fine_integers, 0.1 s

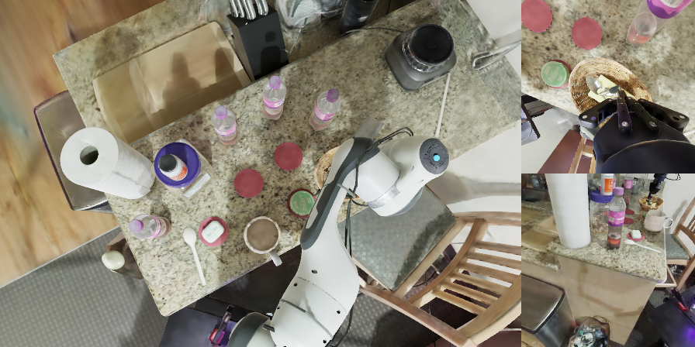R 754 -121 74, 10 22 -97, 93 -37 2, 3. Camera 487 80 1079, 16 5 -99, 28 -96 0
75385,-12083,7362,-24840,-16889,-3165,291

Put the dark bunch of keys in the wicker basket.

76371,-12213,7055,-24778,-16510,-3266,23
